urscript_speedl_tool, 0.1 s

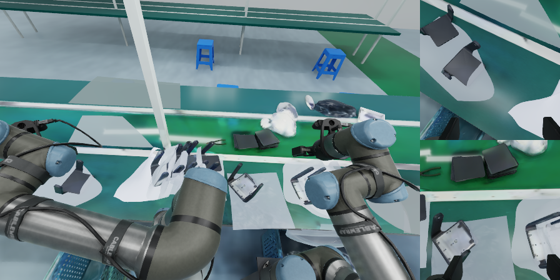R 399 559 430, 2 88 48, 100 0 -5, 88. L -543 552 380, -23 88 42, 89 2 46, 87. Camera 982, 2 74 67, 100 -3 0

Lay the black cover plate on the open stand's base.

speedl(in_tool([0.000, 0.000, 0.000, 0.00, 0.00, 0.00]), a=5) # right
rq_move(0) # right
speedl(in_tool([-0.001, -0.008, -0.002, -0.03, 0.02, 0.00]), a=5) # left
rq_move(1) # left
